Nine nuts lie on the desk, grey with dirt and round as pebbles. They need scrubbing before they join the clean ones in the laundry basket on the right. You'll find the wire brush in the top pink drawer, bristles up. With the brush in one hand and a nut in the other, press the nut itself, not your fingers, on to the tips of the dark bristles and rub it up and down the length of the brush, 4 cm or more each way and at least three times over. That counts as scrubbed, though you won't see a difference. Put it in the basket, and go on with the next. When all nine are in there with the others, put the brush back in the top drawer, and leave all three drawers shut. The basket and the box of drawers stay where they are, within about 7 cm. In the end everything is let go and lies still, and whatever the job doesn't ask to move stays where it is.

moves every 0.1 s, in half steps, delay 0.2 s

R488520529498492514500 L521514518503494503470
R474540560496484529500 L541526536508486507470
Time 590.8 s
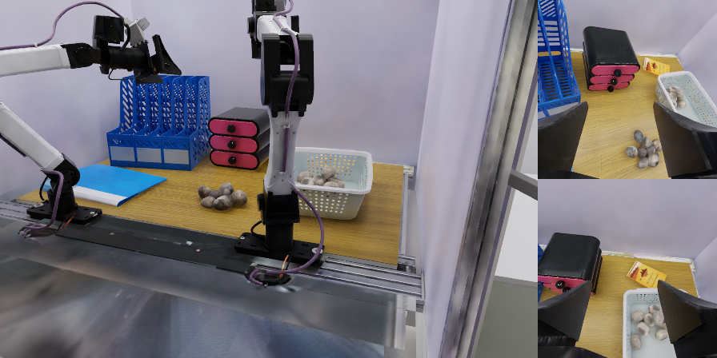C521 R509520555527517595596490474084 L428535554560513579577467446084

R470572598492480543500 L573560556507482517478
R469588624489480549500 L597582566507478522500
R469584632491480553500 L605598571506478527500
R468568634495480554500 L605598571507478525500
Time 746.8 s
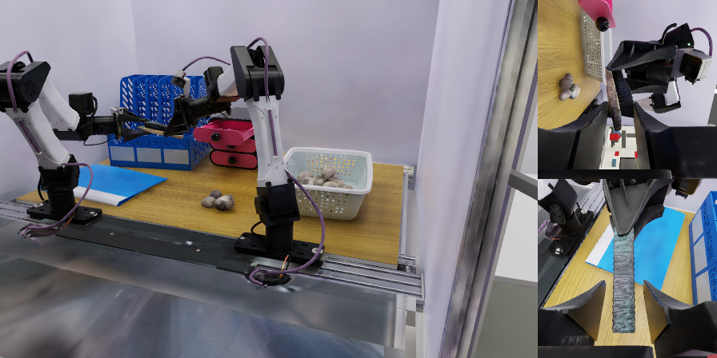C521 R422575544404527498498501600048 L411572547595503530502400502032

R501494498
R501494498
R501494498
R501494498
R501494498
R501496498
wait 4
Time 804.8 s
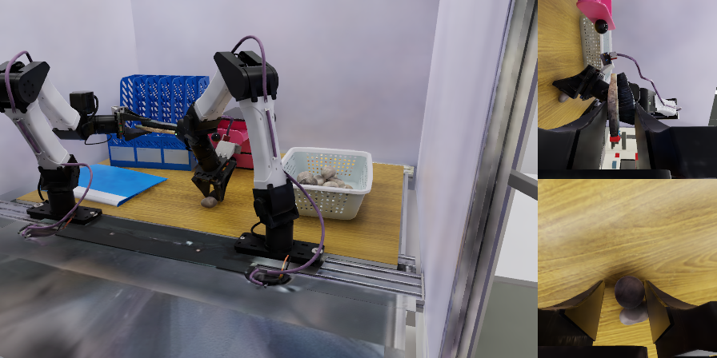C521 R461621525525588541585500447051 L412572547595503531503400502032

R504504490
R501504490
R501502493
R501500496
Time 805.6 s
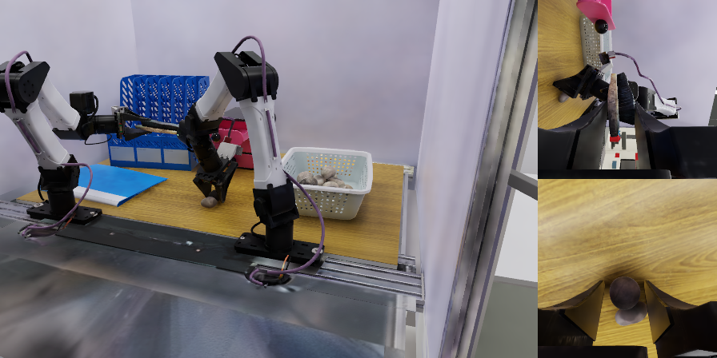C521 R462622524525589538585499447051 L412572547595503531503400502032

R500500500501500498460
R500500500501500498460
R500500500503500500460
R499500502502500501467
R499500502502500501467
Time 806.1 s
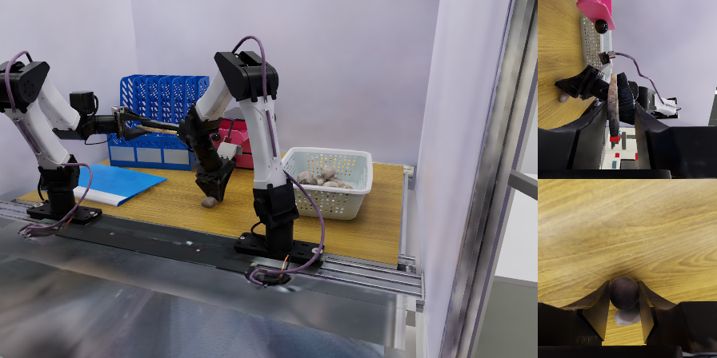C521 R462622524525589538585498447033 L412572547595503531503400502032

R499500502502500501467
R488470511516476506490
R479440521529450512490
R474400520545426518490
R469360523557412526490
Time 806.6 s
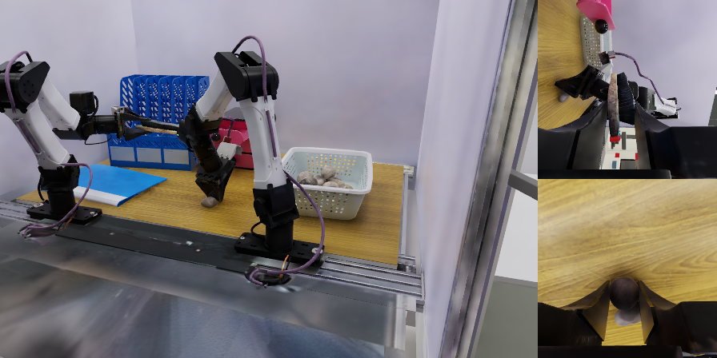C521 R462621524524589540587499451033 L412572547595503531503400502032

R455340527565406533490
R448340529566402534490
R443350532565404533490
R438358531566402531490
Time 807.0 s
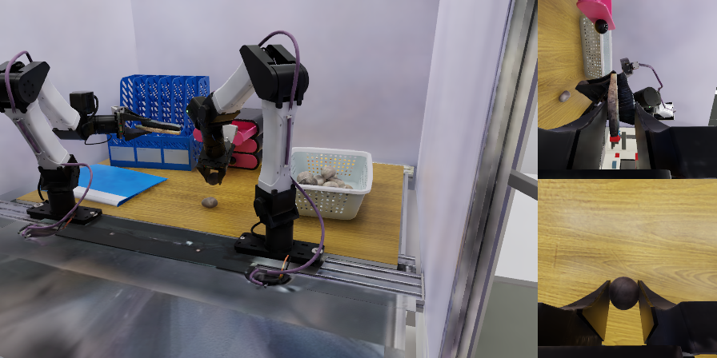C521 R461607524499580560597515483033 L412572547595503531503400502032

R430358532567402532490
R426350530569400534490
R427344529570400535490
R425334525575398536490
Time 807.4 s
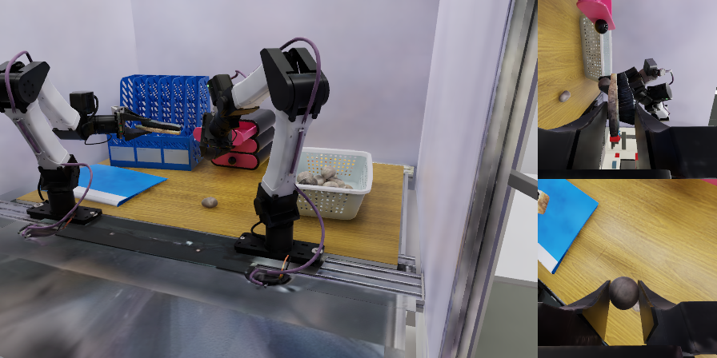C521 R456588528461559570592528527033 L412572547595503531503400502032

R426320530579400537490
R429314533581402539490
R423336536579412534490
R417356537574422530490
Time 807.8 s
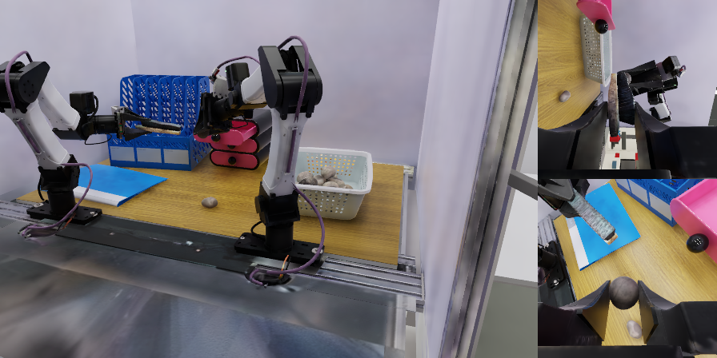C521 R449570536424531557565527571033 L412572547595503531503400502032

R401406528561440524490
R392448520548458518490
R394476506536470513490
R395486496528474511490
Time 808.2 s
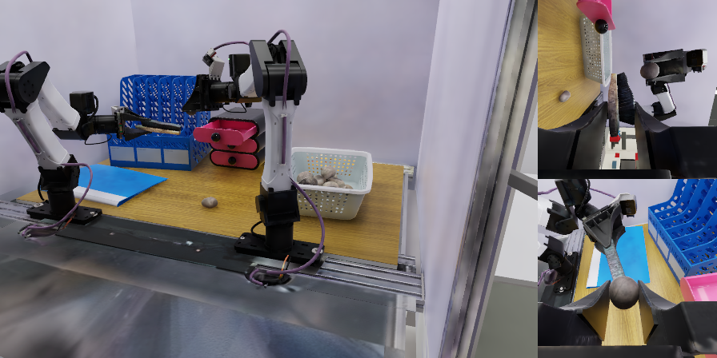C521 R438557545407509536537514592033 L412572547595503531503400502032

R423480499525480511490
R446476504522486508490
R470468503519492509490
R483462501519494509490
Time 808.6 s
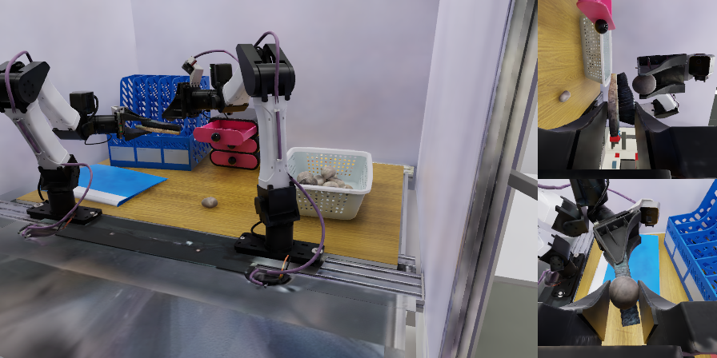C521 R423562545403506525525510596033 L412572547595503531503400502032

R489460501517496507490
R492462501517496507490
R492464501515496508490
R492464501515496508490
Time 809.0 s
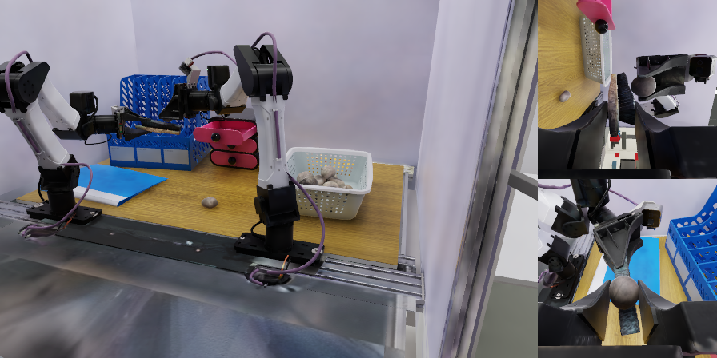C521 R421562545403505524524509597033 L412572547595503531503400502032

R493468499513496506490
R494478498510496504490
R495492496
R498500496
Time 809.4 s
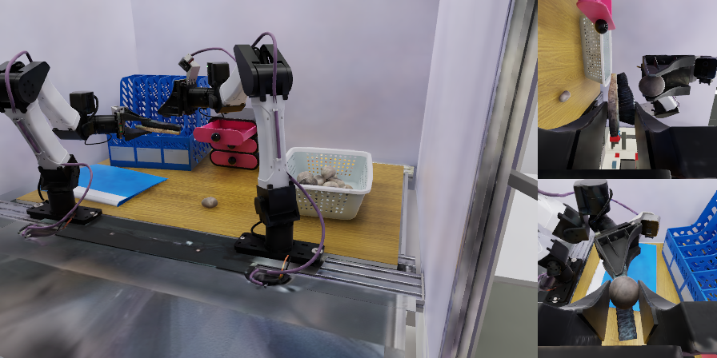C521 R420558546403501524524504597033 L412572547595503531503400502032

hold
hold
hold
hold
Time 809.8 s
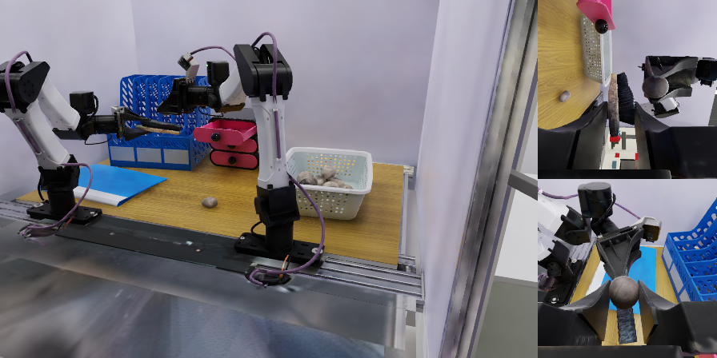C521 R420557545402500522522502597033 L412572547595503531503400502032

R487520502494498498490
R476538503490496496490
R466552502488494495490
R465558501487494494490
R473546500488496495490
R480538499490496496490 L500496500
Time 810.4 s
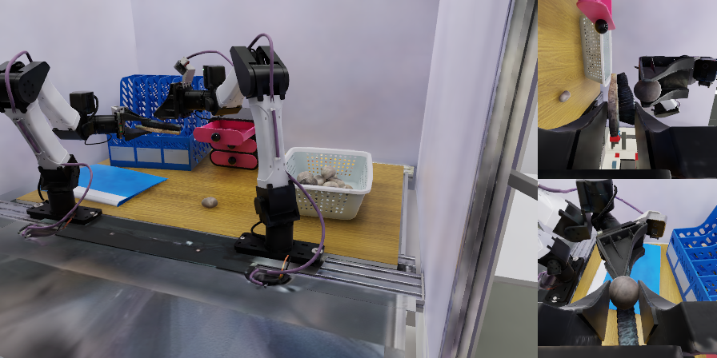C521 R416562545402502520520505598034 L411572547595503531503400502032

R515540489487502494490 L501494498
R548546481485508492490 L501492498
R574550477481514491490 L501492498
R595554474477518490490 L500492500
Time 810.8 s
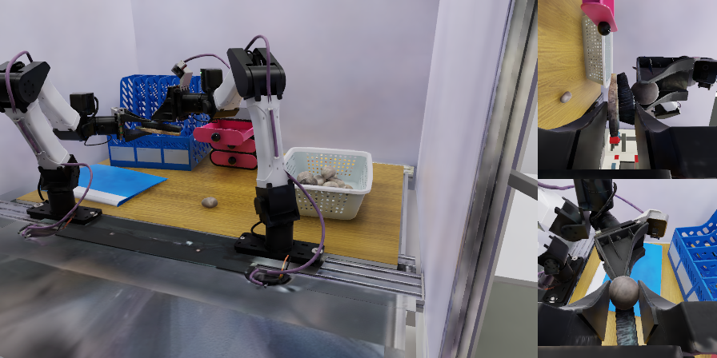C521 R415563546402502519519505598034 L411573548595504532503400503032

R601554488475522489490 L498490506
R596554494477522490490 L496490507
R538540496481508491490 L496490507
R487528499486498495490 L498492506
